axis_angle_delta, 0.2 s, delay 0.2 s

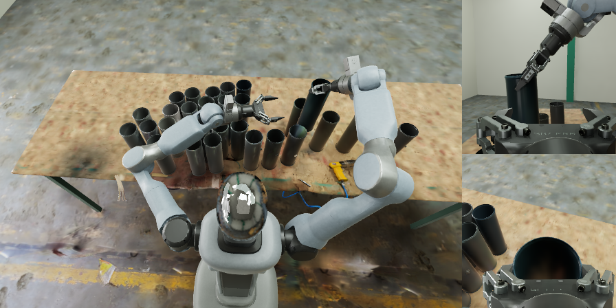R 624 -328 466, 64 24 -73, 34 -94 -1, 87. L 516 -160 457, 20 -98 -2, -98 -19 -6, 103. Camera -198 14 1224, 53 3 -85, 4 -100 -1

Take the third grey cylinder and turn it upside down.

right position: -0.9 -0.5 6.4; rotation: 0.15 -0.37 0.91 10.0; gripper: 4.6
left position: 2.1 -4.7 -2.3; rotation: 0.51 -0.71 -0.49 0.6; gripper: 10.3
